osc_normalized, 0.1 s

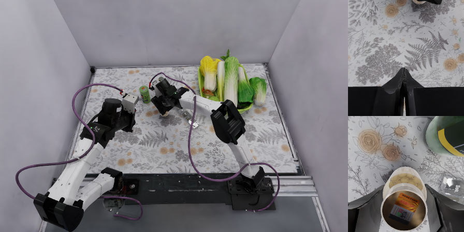R 394 93 64, 44 43 -79, 71 -70 1, 51. L 238 212 194, 69 -31 -66, -42 -91 0, 0. Camera -197 11 943, 52 3 -85, 0 -100 -3

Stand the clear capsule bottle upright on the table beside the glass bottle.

[-0.002, 0.000, -0.013, 0.000, 0.000, 0.000, 0.77, 0.000, 0.000, 0.000, 0.000, 0.000, 0.000, 1.00]
